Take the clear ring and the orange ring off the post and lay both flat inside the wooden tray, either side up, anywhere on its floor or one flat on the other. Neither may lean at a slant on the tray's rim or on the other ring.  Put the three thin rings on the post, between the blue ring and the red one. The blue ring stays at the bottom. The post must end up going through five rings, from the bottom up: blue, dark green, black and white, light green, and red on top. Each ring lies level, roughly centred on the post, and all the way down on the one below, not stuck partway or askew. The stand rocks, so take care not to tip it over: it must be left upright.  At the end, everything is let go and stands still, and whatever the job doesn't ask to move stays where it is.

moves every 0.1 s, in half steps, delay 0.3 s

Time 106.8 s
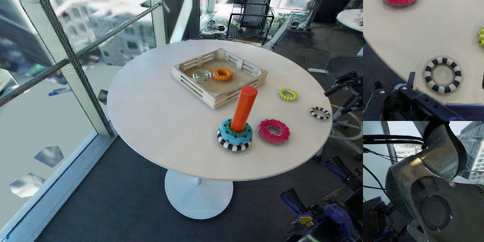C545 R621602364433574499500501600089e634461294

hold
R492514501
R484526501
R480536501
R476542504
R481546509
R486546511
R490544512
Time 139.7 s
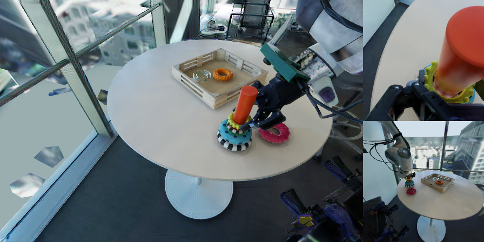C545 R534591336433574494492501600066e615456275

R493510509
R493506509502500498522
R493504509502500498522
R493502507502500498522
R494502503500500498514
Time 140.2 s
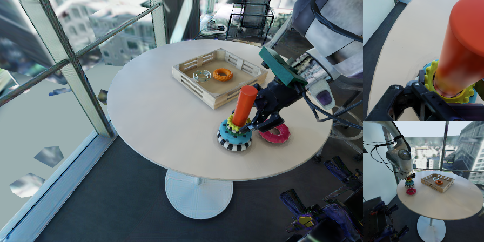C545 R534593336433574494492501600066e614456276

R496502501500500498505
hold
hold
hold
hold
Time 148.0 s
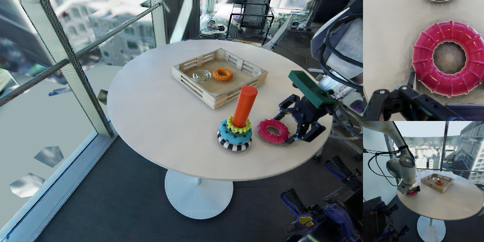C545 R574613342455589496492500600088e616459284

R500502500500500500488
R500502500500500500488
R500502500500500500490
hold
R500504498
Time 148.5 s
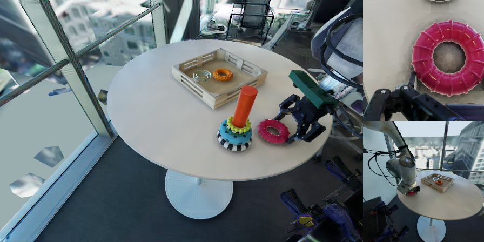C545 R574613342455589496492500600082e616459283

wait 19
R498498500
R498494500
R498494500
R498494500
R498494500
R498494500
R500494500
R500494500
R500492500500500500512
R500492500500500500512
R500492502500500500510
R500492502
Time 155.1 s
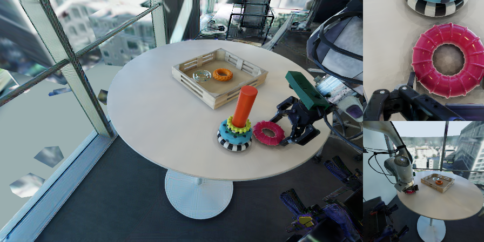C545 R569612340454589501502500600088e614458282

hold
hold
hold
hold
R500498498498496500500
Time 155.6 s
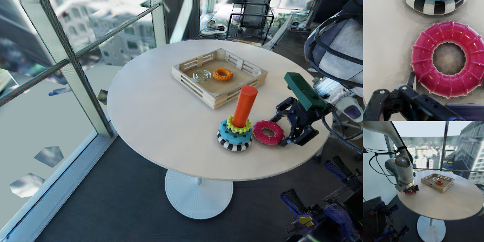C545 R569613341455589501501500600088e614459283

R495498497498492500500
R495498497498492500500
R497498496498492500500
R497500494498494500500
R499500494498494500500
R497500494
R499500494
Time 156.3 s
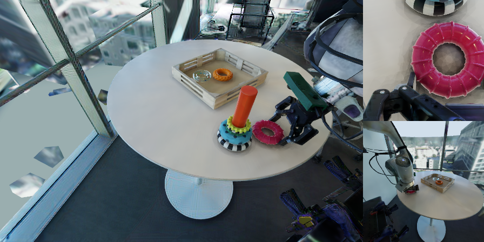C545 R569613341455589500499499600088e614459283

hold
hold
hold
hold
hold
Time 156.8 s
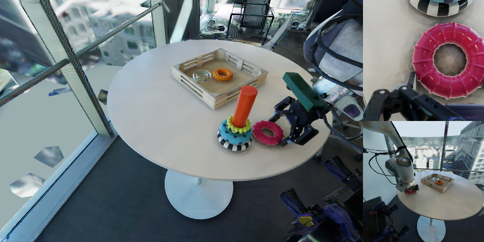C545 R568613340455589499496500600088e614459283

hold
R500500498498502500488
R500500498498502500488
R500500500500502500490
R500500498500500498491
R500500498500500498491
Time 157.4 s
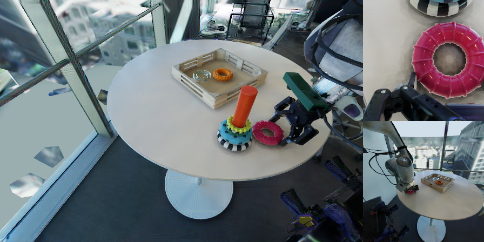C545 R568613340454589499497500600086e614459283

R500500498
R500500498
R500502498
R504474499
R508448499
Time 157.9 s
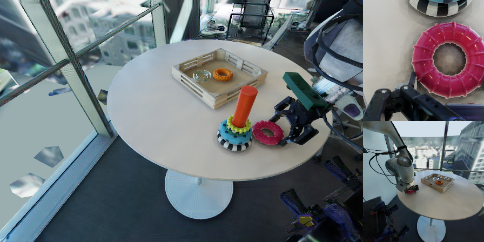C545 R568613340455589498497500600086e614459283

R508414499
R508382497
R499342492503500506490
R489314486503498508490
R483296481503496508490
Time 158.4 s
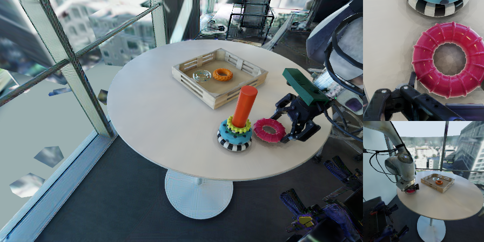C545 R569609342457590497497502600086e617457279

R482288477501496508490
R476294476501496508490
R468304477501496506490
R432354479503496504490
R399402480
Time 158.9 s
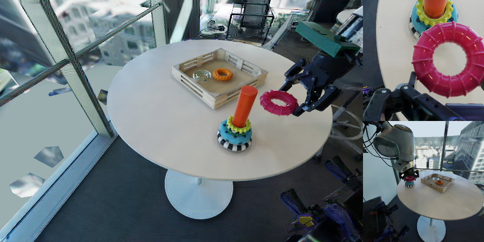C545 R566579342457590496494501600086e632450260

R377456482
R366492484
R393520493
R420534507
R452536514
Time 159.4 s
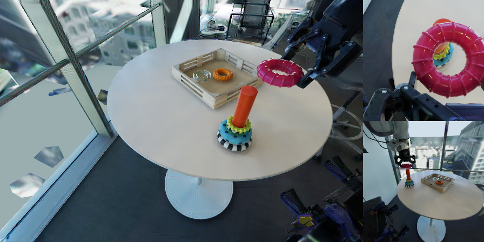C545 R553556337456590497493500600086e639450247

R468530515499502506490
R474514514501502508490
R473500510501500508490
R475490508503498508490
R475488506503496508490
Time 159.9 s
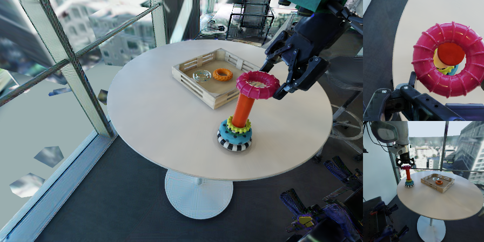C545 R544563336458591496493502600086e633450253

R475488506503496508490
R477490506503496508490
R479492508503498508490
R487496506
R492500503
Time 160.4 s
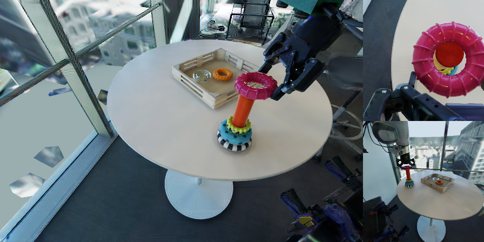C545 R543563336457590496493501600086e632450254

hold
hold
hold
hold
hold
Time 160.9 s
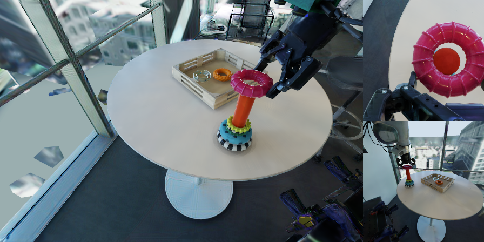C545 R541563337455589497492500600086e632450255

R502506500
R502514500
R502520500
R502526500
R504530499
R504532499
R506550499
R506568497
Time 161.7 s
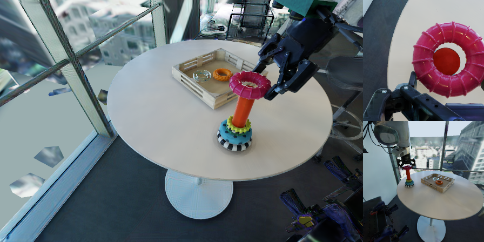C545 R540565337454589497492500600086e630450257

R506586497
R506596497
R506596499
R506586499
R504566499
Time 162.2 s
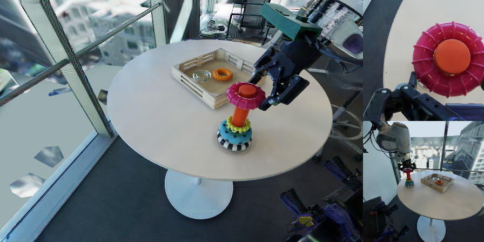C545 R540574338454589497493500600086e626451262

R502550502
R498538502
R497526505
R496520503
R496518503
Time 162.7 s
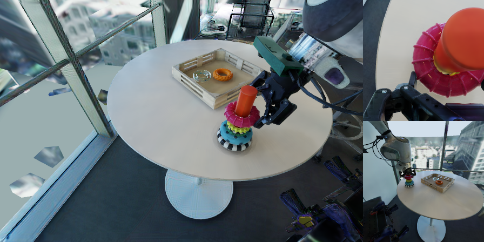C545 R541589337455589496493500600086e619453269

R496512503
R498508502
R498504502
R498500502500498500514
hold
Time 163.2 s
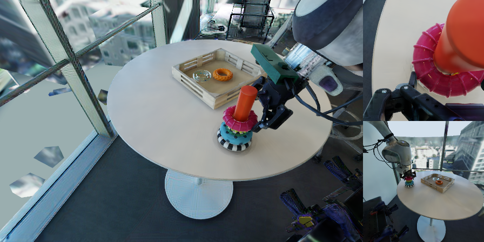C545 R541593337455589496493500600086e616454272

R504496501
R511496502
R518496501
R525494502
R525494502
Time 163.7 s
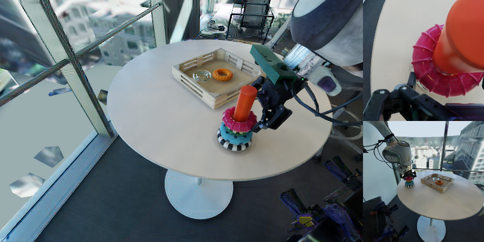C545 R541593338455589496492500600089e616455272

R522494500
R520494497
R517494495
R517494493
R513494492
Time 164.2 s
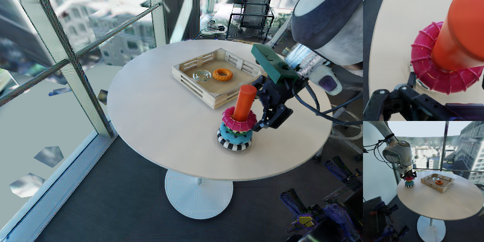C545 R541593339455589497492500600089e616455272

R509492492
R505494493
R501496496
hold
hold
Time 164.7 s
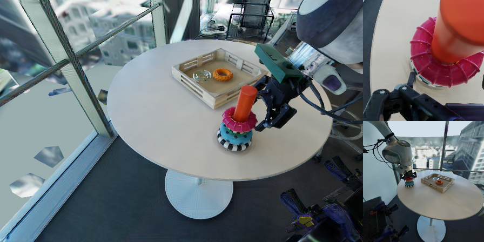C545 R543592338455589496492500600089e617454272

hold
hold
hold
hold
hold
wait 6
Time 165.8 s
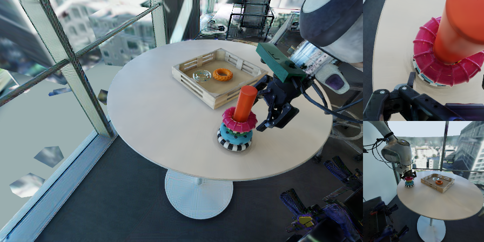C545 R544592338455589496491500600089e618454271

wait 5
R496500503
R496498503
hold
hold
hold
hold
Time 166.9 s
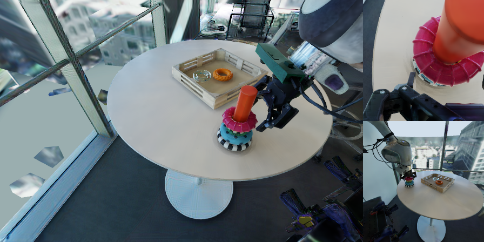C545 R544592338455589496492500600089e618454271

R510484500
R518466501
R540442499
R560420494
R579402489
R592394481
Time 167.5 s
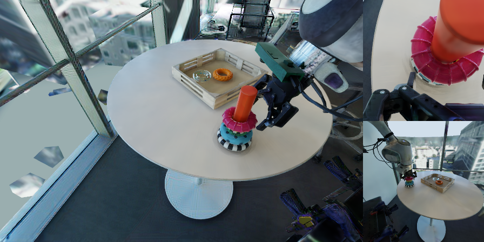C545 R544591339456590496492500600089e619454270

R589402473
R578414469
R554442469
R534466472
R520484474
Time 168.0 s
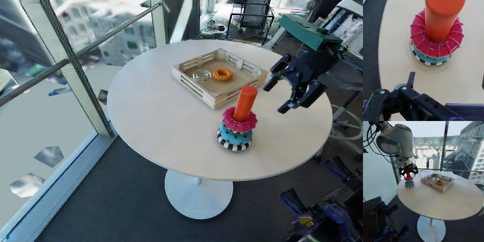C545 R556577341456590496492500600089e629450261

R513494480
R510496486
R507494493
R504494497
R500494500
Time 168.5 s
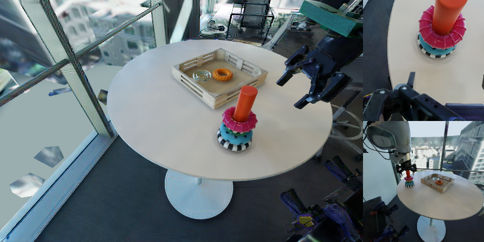C545 R560572338455589496492500600089e635449253

hold
hold
hold
hold
hold
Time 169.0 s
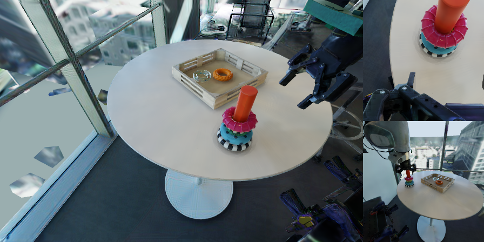C545 R561571337455589496492500600089e637449251

hold
hold
hold
hold
hold
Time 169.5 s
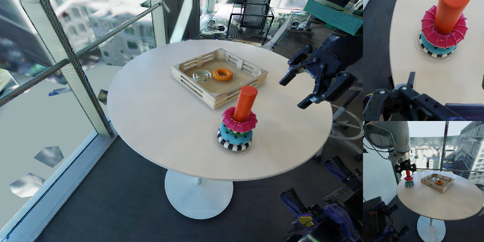C545 R561571337455589496492500600089e637449251

hold
hold
hold
hold
hold
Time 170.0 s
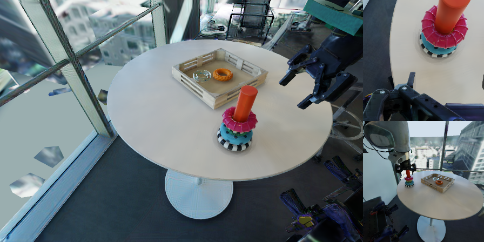C545 R561571337455589496492500600089e637449251

hold
hold
hold
hold
hold
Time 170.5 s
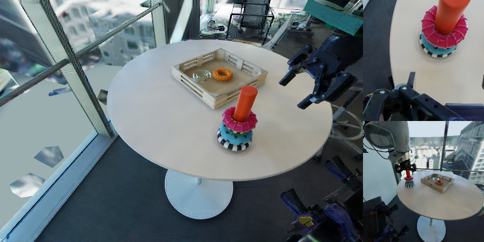C545 R561571337455589496492500600089e637449251

done
